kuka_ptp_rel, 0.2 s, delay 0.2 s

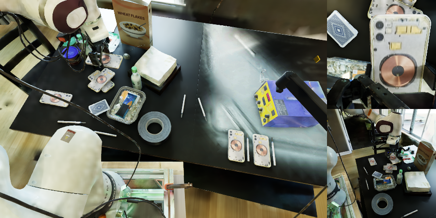R joints 80 42 -78 -127 52 124 72, 524 49 210, -1 0 -100, 98 -18 -1, 76. Camera -10 -188 809, 44 -3 -90, 0 -100 4

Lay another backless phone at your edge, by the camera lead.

PTP_REL {A1 -2.24, A2 0.24, A3 -2.93, A4 -4.20, A5 1.03, A6 1.09, A7 1.72}
GRIP(35.3)
